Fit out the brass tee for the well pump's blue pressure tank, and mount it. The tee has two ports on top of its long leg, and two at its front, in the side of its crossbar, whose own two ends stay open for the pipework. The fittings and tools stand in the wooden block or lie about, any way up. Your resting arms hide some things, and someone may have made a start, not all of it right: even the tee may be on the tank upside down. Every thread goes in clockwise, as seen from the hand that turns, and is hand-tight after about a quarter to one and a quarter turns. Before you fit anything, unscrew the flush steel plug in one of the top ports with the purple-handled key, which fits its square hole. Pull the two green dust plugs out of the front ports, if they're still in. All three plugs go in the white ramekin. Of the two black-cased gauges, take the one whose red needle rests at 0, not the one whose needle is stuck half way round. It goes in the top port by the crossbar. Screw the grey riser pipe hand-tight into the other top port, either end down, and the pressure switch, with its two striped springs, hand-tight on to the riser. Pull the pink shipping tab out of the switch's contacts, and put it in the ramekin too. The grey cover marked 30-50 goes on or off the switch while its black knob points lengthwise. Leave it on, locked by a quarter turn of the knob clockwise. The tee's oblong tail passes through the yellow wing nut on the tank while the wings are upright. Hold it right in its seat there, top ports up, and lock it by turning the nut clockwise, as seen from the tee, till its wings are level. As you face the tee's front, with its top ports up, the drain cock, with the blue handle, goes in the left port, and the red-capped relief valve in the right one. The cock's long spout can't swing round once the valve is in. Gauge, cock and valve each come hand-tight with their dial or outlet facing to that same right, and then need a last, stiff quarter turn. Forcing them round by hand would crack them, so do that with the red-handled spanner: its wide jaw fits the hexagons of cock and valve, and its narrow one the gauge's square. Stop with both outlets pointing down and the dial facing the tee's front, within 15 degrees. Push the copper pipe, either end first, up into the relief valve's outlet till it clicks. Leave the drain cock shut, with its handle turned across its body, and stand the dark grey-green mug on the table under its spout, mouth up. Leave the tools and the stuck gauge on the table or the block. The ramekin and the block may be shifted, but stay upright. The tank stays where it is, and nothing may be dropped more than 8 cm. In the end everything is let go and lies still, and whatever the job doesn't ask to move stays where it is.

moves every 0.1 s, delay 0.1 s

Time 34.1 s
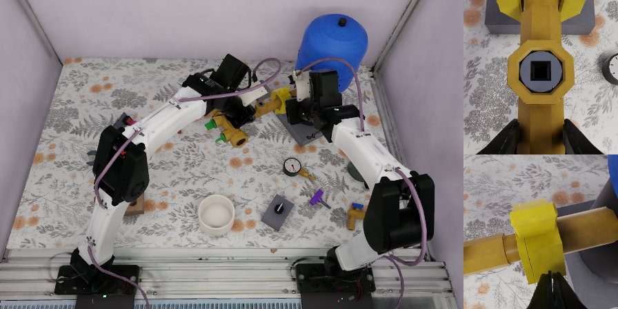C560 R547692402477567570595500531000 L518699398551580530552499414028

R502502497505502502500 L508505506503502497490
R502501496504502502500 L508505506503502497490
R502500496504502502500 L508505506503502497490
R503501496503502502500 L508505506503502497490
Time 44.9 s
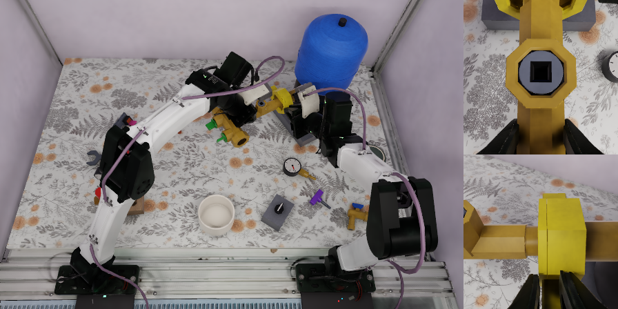C560 R545696402453544577585498553015 L519699398549583527552497414028

R505497502507500504500 L510497503504501497490
R506500501504500504500 L510497503504501497490
R506501501502500503500 L510497503504501497490
R506504501 L510497503504501497490
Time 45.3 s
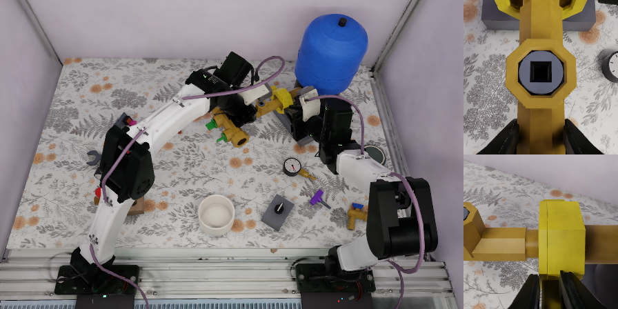C560 R545696402452537579585497553015 L519699398549583527552497414028

R506507501 L510497503504501497490
R506510500498501502500 L510497503504501497490
R506510500497501501500 L510497503504501497490
R506510500496501501500 L510497503504501497490
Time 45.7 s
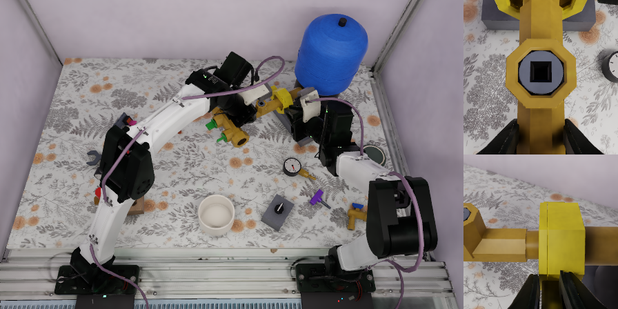C560 R545696402451535580585497553015 L519699398549583527552497414028

R506510500496501501500 L510497503504501497490
R506510500496501501500 L510497503504501497490
R506510500496501501500 L510497503504501497490
R506510500496501501500 L510497503504501497490
R506510499496501501500 L510497503504501497490
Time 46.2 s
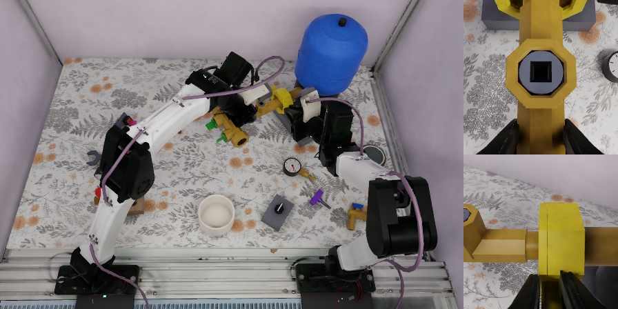C560 R545696402451534580585497553015 L519699398549583527552497414028

R505510499496501500500 L510497503504501497490
R504509499497501500500 L510497503504501497490
R504509499497502499500 L510497503504501497490
R504508499497502499500 L510497503504501497490
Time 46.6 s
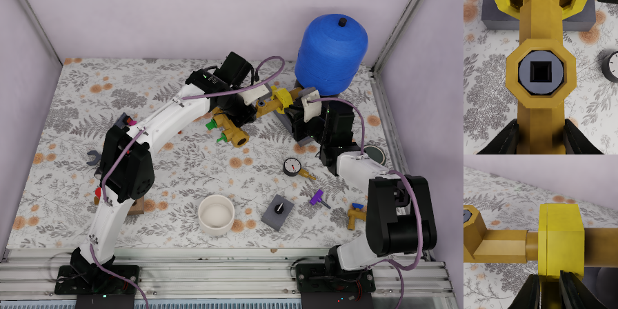C560 R545695402449533580584499554015 L519699398549583527552497414028

R504508499497502499500 L510497503504501497490
R504508499497502499500 L510497503504501497490
R504509499497502499500 L510497503504501497490
R504509499497502499500 L510497503504501497490
R504508499497502499500 L510497503504501497490
R504508499497502499500 L510497503504501497490
R504509499497502499500 L510497503504501497490
R504508497495502499500 L504498503502500498490
R504507495493501499500 L498499503500499500490
R505499494494501499500 L498500503
R506492493494501499500 L498499503
R506492493495501499500 L499499502
R507488491497501499500 L499499502
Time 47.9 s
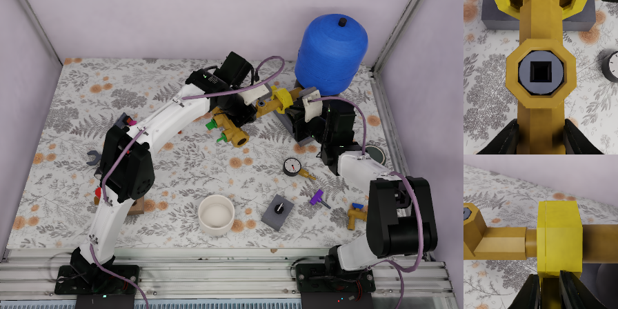C560 R546696401450536579584500554015 L519699398549583527552497414028

R507484491 L499500502
R507482491 L498500502
R507480492 L498500502
R505479493504500499500 L499500502
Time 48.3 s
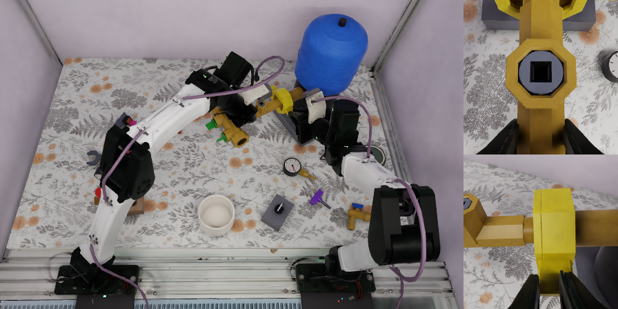C560 R548696398451541577585503552015 L519699398549583527552497414028

R504473496508499499500 L499500502
R503461500513499499500 L499500502
R502451503517499499500 L499499502
R500448505519498499500 L499499502501500500531
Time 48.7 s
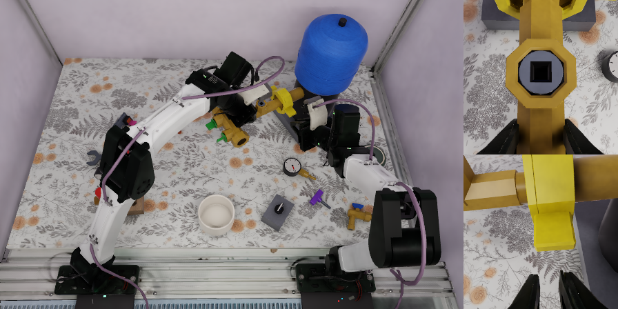C560 R550702394453550573586508550015 L519699398549583527552497414028

R499450507519498499500 L499500502501500500531
R498454508518498499500 L500499501501500500529
R498456509518498499500 L497502498
R498456509518498499500 L495505495497500502500
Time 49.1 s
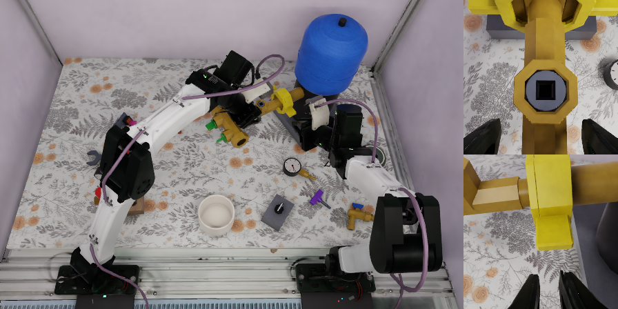C560 R551700393453549573586508550015 L520698400551581530552499414057

R498456510518498499500 L494505495497500503500
R498457510517498499500 L495505495497500502500
R498464510515498500500 L496505494497500502500
R498474510511498500500 L497504496
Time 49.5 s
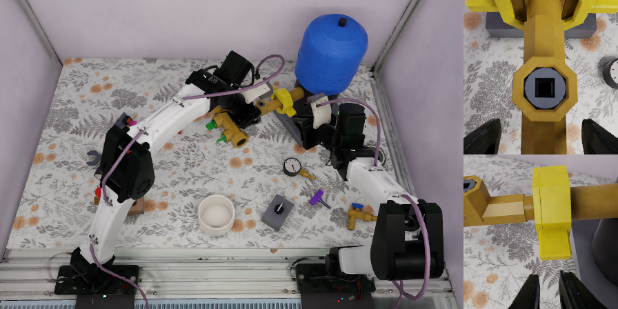C560 R551695393453544576586504551015 L520698399551581529552498414057

R498481509508498500500 L497503496
R498486507506499501500 L498502497
R499490505503499501500 L499501498
R500496503
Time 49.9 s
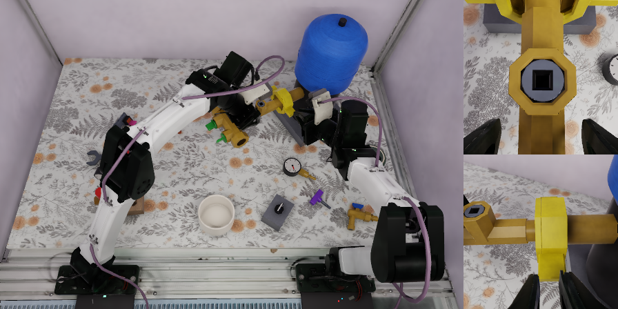C560 R550690395452538579585499552015 L519699398550582528552498415057

hold
R500504500
R500507499
R500507499
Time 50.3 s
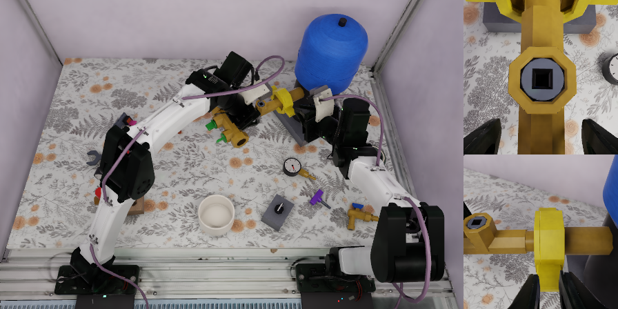C560 R550687396451536580585499552015 L519699398550582528552498415057

R500507499
R500506498
R500505498
R500504498
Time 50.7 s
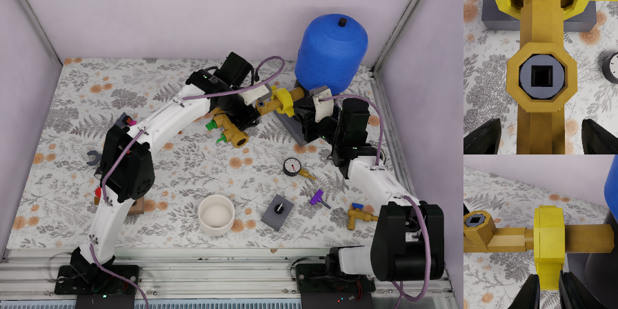C560 R550688396451536579585499552015 L519700398549583527552497415057

R500503499
R500502499
R500502499
hold
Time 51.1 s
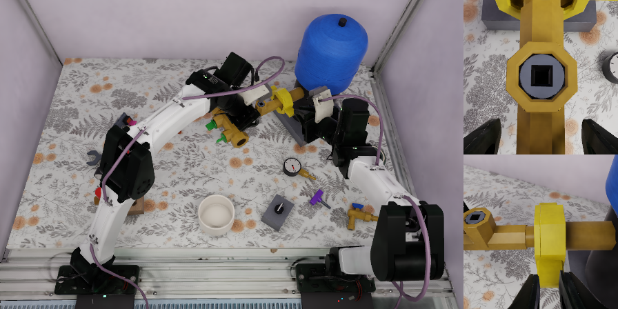C560 R550689396451537579585500552015 L519700398549583527552497415057

hold
hold
R503513490493499496540 L496495497499501501500
R505526481487497491540 L492492493498501502500
R505524482488497491540 L493492493
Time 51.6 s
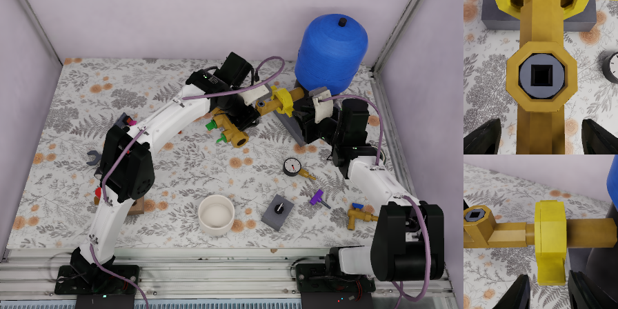C560 R550691395451540578585501553040 L519700398549583527552497415057

R508523476486496488514 L493483493
R511519472485495486509 L492472494
R515518467483494483500 L492460496503501498500
R517517464482494481500 L495448501507501494500
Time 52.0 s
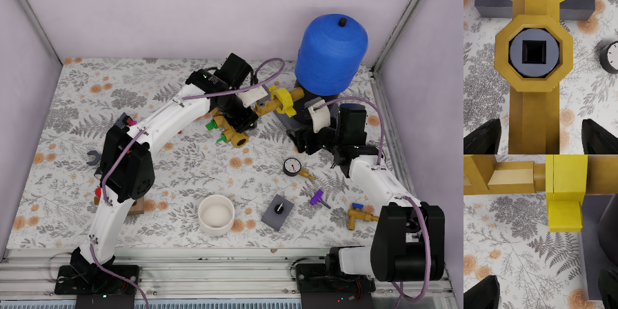C560 R552700388453557567583502556066 L517700396547585524552495415057

R518519463482494480500 L496441504512501490500
R518521462481494479500 L495440505515502487500
R518521463482493480500 L486454494513502488500
R517520464482493480500 L478472485510502490500
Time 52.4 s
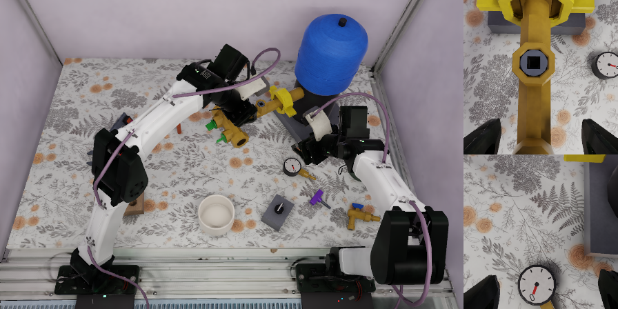C560 R556705379460574554580499560066 L516689395552581529552498415057

R514515472486494484500 L480485485508502493500
R513515474486494485500 L480489485509502492472
R514516475486495485500 L481490485512502489472
R513515477486495486500 L480493483512502489481
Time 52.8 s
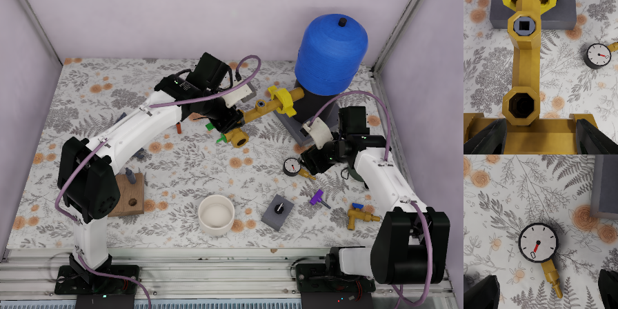C560 R560709372469585541577497564066 L508687387555577532552498415040

R512517475486494485500 L478486482517503485500
R511517475485493485500 L480478485522503480500
R509514478487494487500 L485479489521504481500
R509515477486493486500 L485480489522504480500
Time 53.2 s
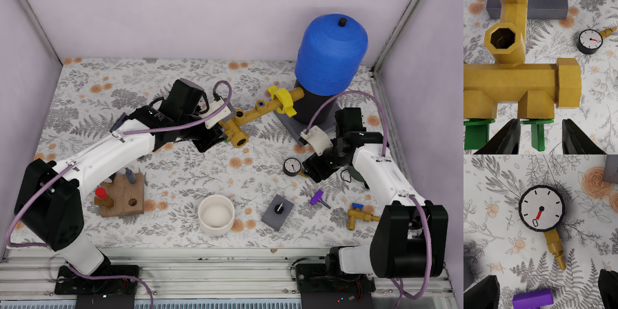C560 R563714366477593529574497567066 L498691376562569537552499414031

R510516475485493486500 L486479490524504479500
R508513479488494488500 L489486493520503483500
R509515476486494487500 L489485493521503482500
R511516474485493486500 L493479498524503479500
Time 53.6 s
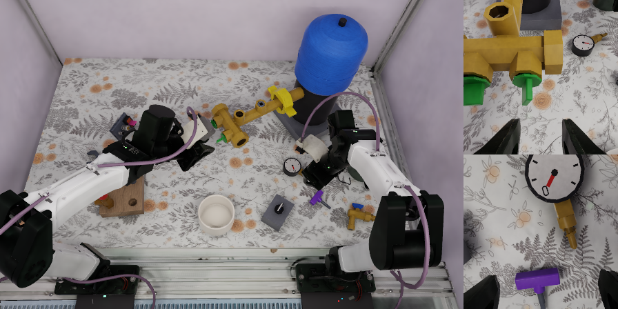C560 R565719361486597517571498570066 L491691369572554545551503414031

R510517473484493486500 L492484498526503477500
R511517473484493486500 L493482500527503476500
R509510478488494490500 L499476507528503475500
R507505483492495492500 L503474510528503475500
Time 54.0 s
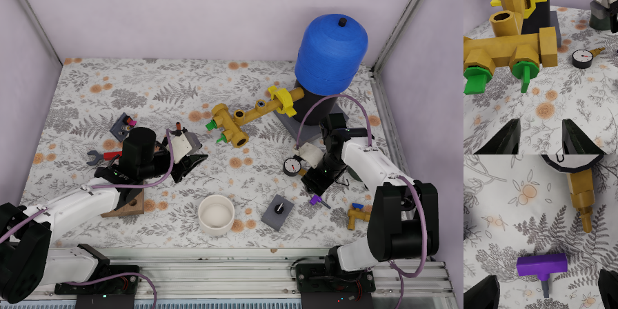C560 R567723356495600506568499573066 L487694366579533551551510414031

R505502487494496495500 L506483513522502480500
R504502488495497496500 L507491513516501485500
R503502489495497497500 L506491512512501488500
R503502489495497497500 L504491511510500490500
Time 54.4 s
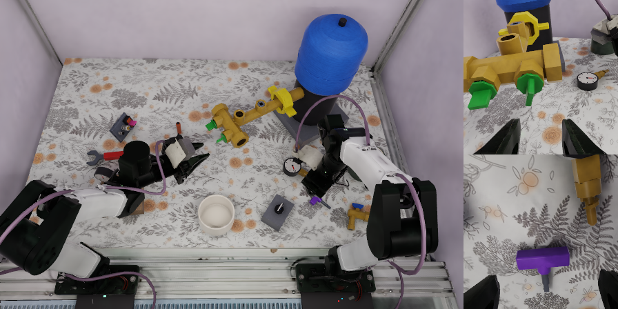C560 R568724355498600504568499574066 L488695368584514553551514415031

R502502490496497497500 L504495509508500493500
R501501493497498498500 L503498508506500494500
R501501495 L504501507504500496500
R501501497 L504502507503501496500
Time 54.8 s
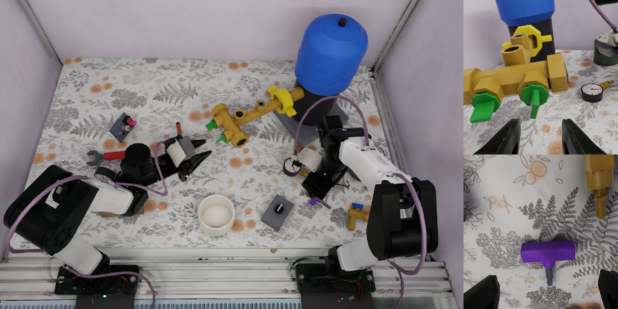C560 R568724353500600501566500575066 L489695370585506553551516416031

L505504507503501497500
L505503507503501497500
L504501506503500497500
L503496506503500497500
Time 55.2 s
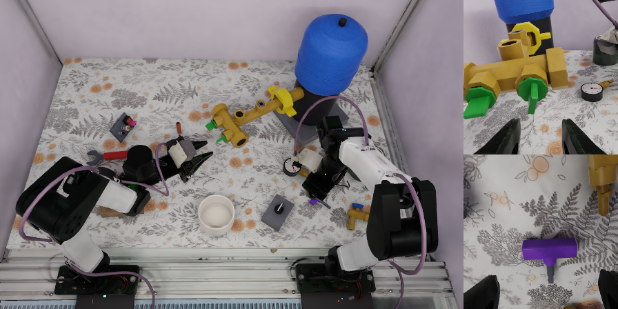C560 R568724353500600500565500576066 L490698370585505552551515415031

L503494505503500498500
L502495505503499498500
L502497505
L502497505
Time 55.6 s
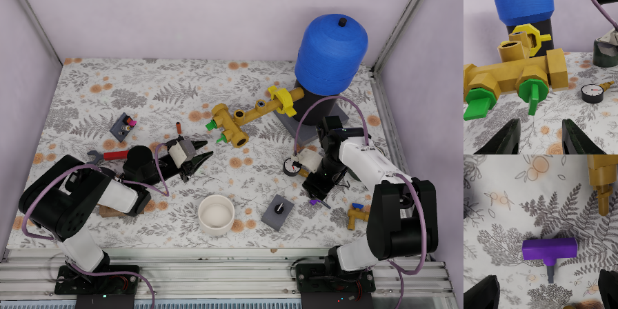C560 R568724353500600500565500576066 L490697371585503552551515415031

L501498506
L501497505
L501496504
L501495504
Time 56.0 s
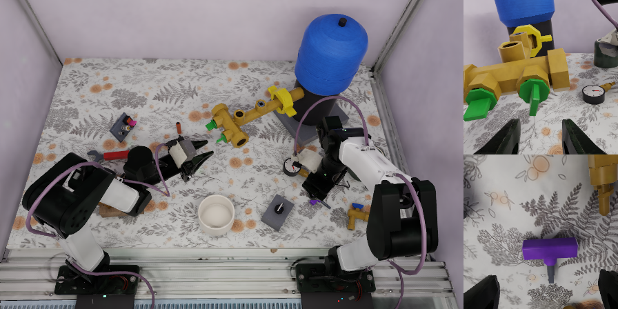C560 R568724352500600500565500576066 L490698371585502552551516416031

L500498502
hold
L499502501
L499502501
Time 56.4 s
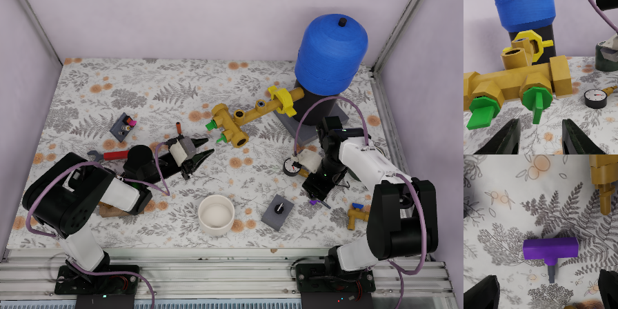C560 R568724352500600500565500576066 L491696372585501552551517416031

L500502501
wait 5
L500500501506499503500
L500498503513497505500
L502501505514497507500
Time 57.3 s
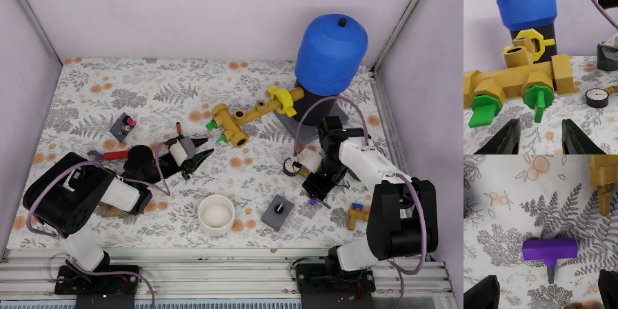C560 R568724353500600500565500576066 L490697372585501553552517416031

L504503505515497508500
L510501506512499506500
L513499505510500504500
L511497504508500502500
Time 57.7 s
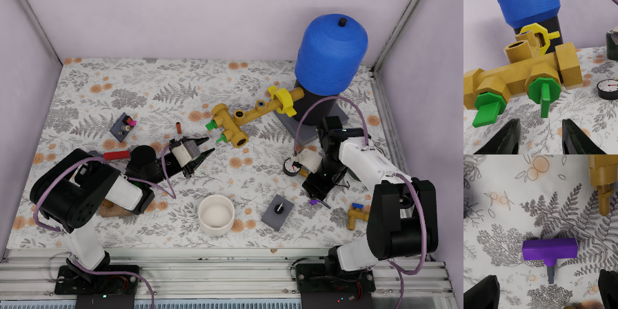C560 R568724353500600500565500576066 L491699374583502555553528420031

L509495503506500501500
L508495502505500501500
L509494503504500501500
L509496502504500501500
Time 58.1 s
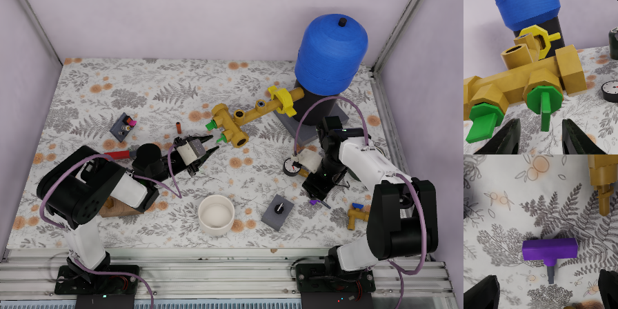C560 R568724353500600500565500576066 L494698376583501556553531421031

L509499502
L508502501
L506502501
L504501500
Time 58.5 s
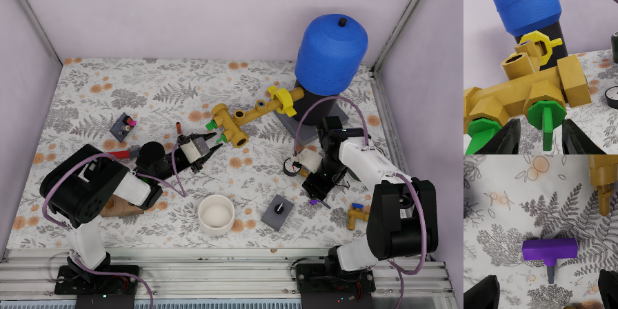C560 R568724353500600500565500576066 L496697377583499556553532422031

L503503499
L502503498
L502503498
L502503498
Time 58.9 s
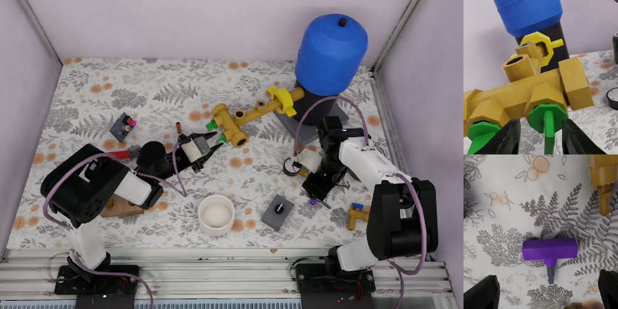C560 R568724353500600500565500576066 L497697377583499556553532422031

L502503498
L502502498
L501501499500501501470
L500501500500501500470
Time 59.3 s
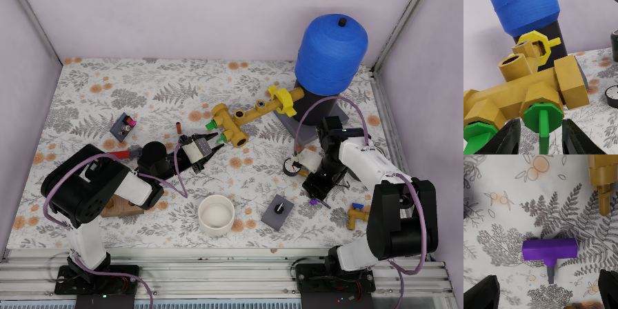C560 R568724353500600500565500576066 L497698377583500555552534422024

L500500500500501500483
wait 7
L496498496
L490497493501501499495
L483497488
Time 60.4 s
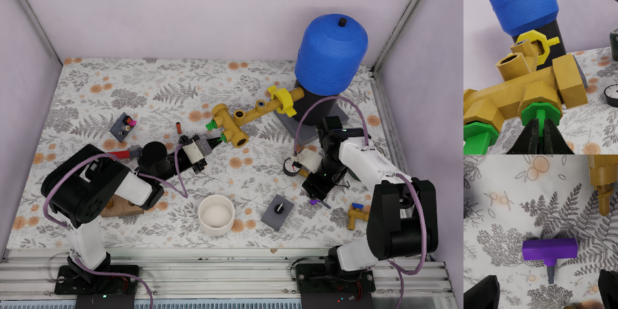C560 R568724353500600500565500576066 L497698377583500555552534421005

L477498484
L471498480
L471498480
L475499483499500500495
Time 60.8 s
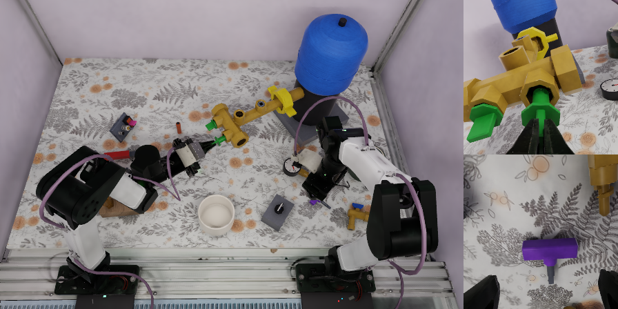C560 R568724353500600500565500576066 L492699374584500555551534421005

L479502485498499501495
L484509488494498503495
L486518489490497506495
L489527488485497511495
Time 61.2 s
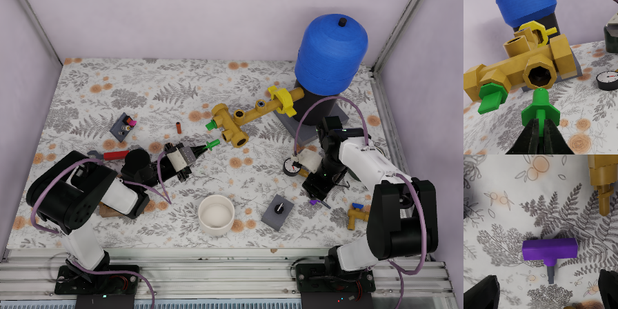C560 R568724353500600500565500576066 L488700371583503555551532420005

L490532485482496516495
L491527481481494519495
L493523477481494521495
L495519474481494523495
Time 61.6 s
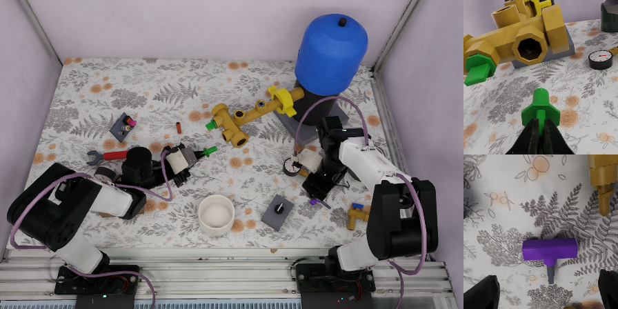C560 R568724353500600500565500576066 L486705368581520556550527418005

L495517475481494524495
L494515478482493524495
L492515478481493525495
L491517477481493525495
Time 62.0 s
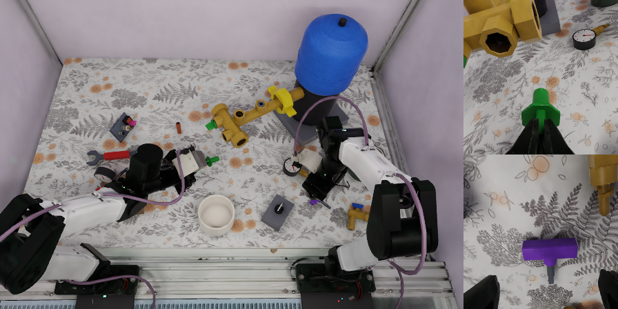C560 R568724352500600500565500576066 L489704362575541553547523415005

L491515477481493525495
L490513476482492524495
L490511475482492524495
L489509476482492524495
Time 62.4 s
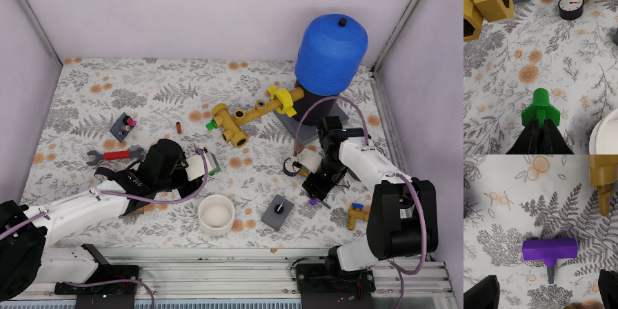C560 R568724352500600500565500576066 L491705356563563546544520412005

L489510476481492524495
L489513476480491525495
L488515475480491525496
L487514474480492525496
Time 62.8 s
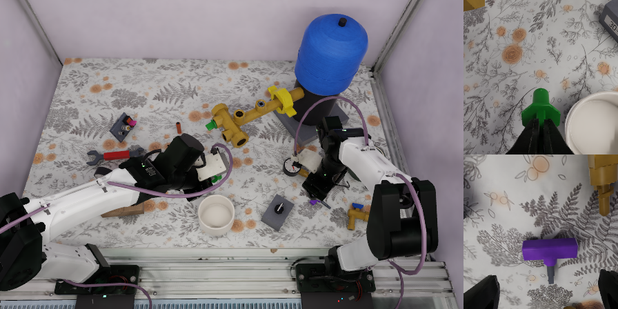C560 R568724352500600500565500576066 L493703351549579537544514411005

L487511474481492525496
L486509474481492525496
L487508473481492526496
L489506475482493525496
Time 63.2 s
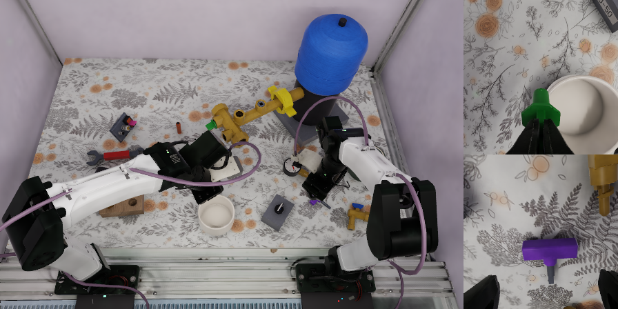C560 R568724352500600500565500576066 L495704345532592523545507411005

L491505477484494523496
L488505482488495518496
L487504483490495517496
L487503484490495516496
